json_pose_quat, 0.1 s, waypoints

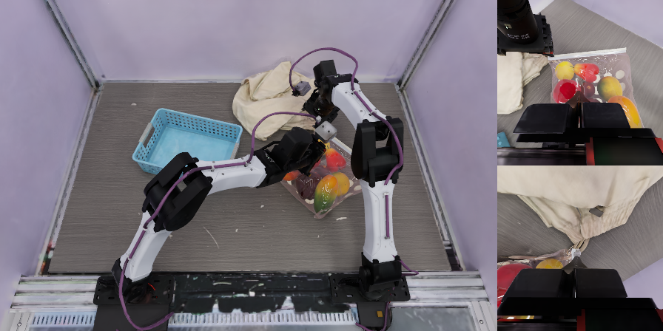R 512 -239 49, 32 7 -94, 69 -70 18, 0. L 350 -190 104, 54 -71 -46, -80 -60 0, 0. Camera -181 16 943, 52 -1 -86, -1 -100 0
{"right": {"position": [0.512, -0.239, 0.049], "rotation": [0.032, 0.908, 0.385, 0.164], "gripper": 0.000}, "left": {"position": [0.350, -0.190, 0.104], "rotation": [0.230, 0.764, -0.382, 0.467], "gripper": 0.000}}

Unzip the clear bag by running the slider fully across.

{"right": {"position": [0.494, -0.256, 0.044], "rotation": [0.033, 0.913, 0.383, 0.139]}, "left": {"position": [0.347, -0.188, 0.098], "rotation": [0.227, 0.771, -0.388, 0.452]}}
